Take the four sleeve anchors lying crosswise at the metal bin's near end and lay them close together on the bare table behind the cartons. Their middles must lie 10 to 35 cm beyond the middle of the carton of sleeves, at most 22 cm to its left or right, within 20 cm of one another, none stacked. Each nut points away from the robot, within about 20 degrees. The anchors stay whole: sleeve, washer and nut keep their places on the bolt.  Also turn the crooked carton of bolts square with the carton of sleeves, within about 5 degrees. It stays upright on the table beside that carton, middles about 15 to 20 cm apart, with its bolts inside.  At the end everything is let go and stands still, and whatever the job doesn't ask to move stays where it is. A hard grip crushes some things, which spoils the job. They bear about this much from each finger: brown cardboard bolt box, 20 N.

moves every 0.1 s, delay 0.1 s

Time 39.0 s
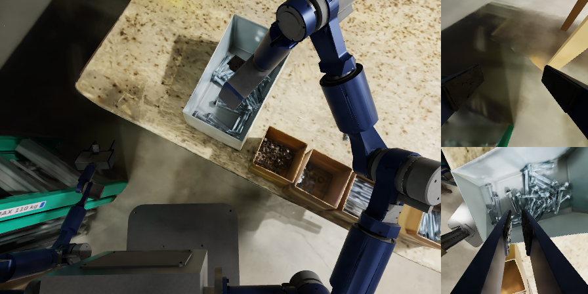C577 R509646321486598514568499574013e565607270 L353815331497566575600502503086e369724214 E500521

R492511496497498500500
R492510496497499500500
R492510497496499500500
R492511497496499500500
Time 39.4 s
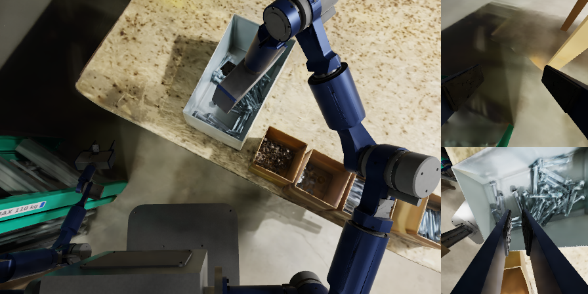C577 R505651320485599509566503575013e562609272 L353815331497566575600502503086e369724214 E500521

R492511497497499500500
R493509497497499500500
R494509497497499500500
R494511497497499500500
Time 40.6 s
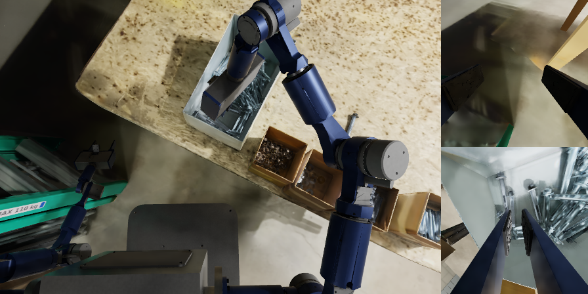C577 R498665316486599495563513577013e557616277 L353815331497566575600502503086e369724214 E500521

R498508500
R499507499
R499506499
R498506500
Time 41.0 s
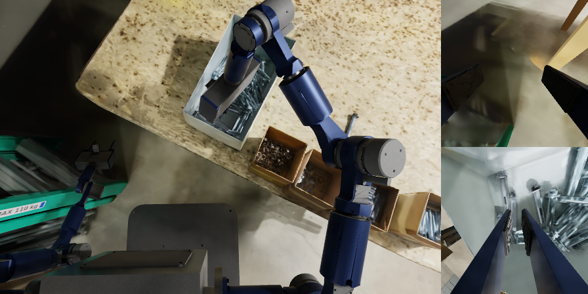C577 R497668316486599495562513577013e557618277 L353815331497566575600502503086e369724214 E500521

R498505500
R499504499
R499504499
R499504500
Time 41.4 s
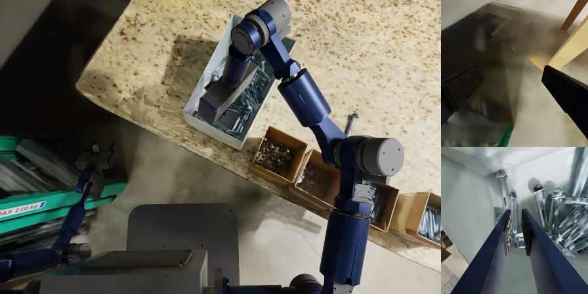C577 R496670316486599495562513577013e557619278 L353815331497566575600502503086e369724214 E500521

R499504500
R500504500
R499503500
R499504499499500500500
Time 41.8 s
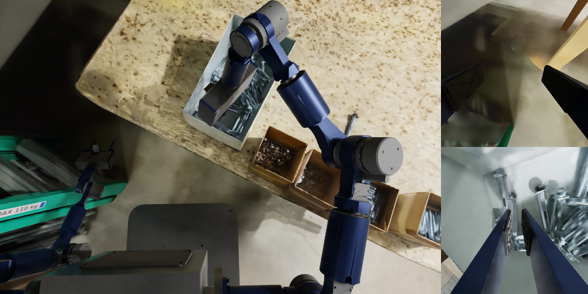C577 R496672316486599495562513577013e558620278 L353815331497566575600502503086e369724214 E500521

R499504499
R499504500
R499504500
R499503499
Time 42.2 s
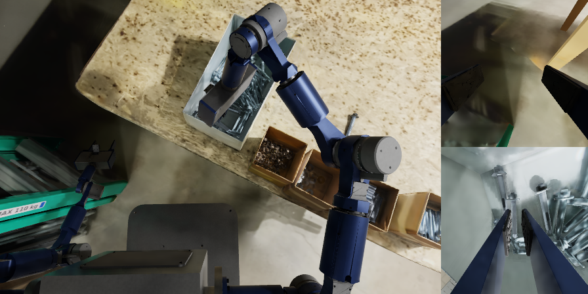C577 R496674315486599494562513577013e558621278 L353815331497566575600502503086e369724214 E500521

hold
hold
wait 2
R499503501
R497505501
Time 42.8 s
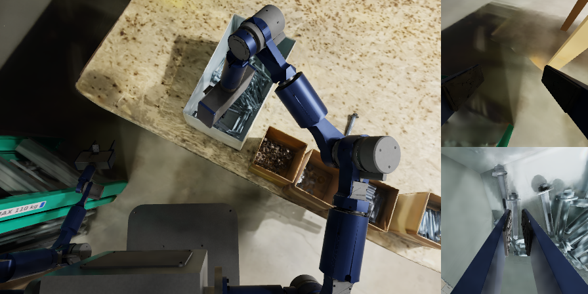C577 R495675315486599494562513577013e558622279 L353815331497566575600502503086e369724214 E500521

R497506501
R498503501
R499503500
R500504499
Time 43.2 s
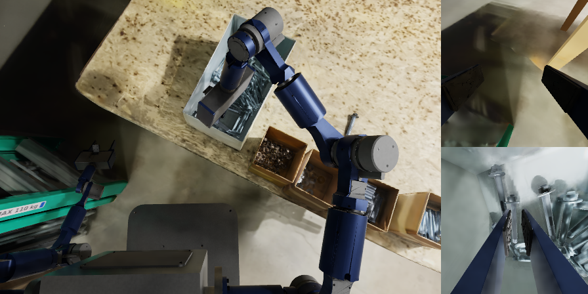C577 R495677316486599494563514577013e558623279 L353815331497566575600502503086e369724214 E500521

R500505500
R499504500
R501502501
R503501503
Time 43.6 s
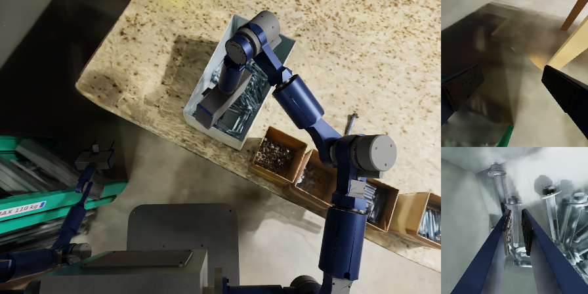C577 R494679315486599494562514577013e558624279 L353815331497566575600502503086e369724214 E500521

R503501503
R502500503
R503501503
R503502503
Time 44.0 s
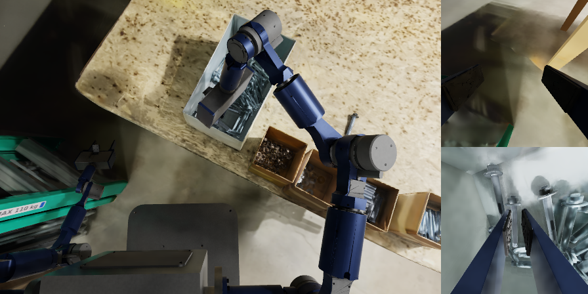C577 R495679316486599494562514577013e558624279 L353815331497566575600502503086e369724214 E500521

R502502503
R501503502
R501505501
R501505501
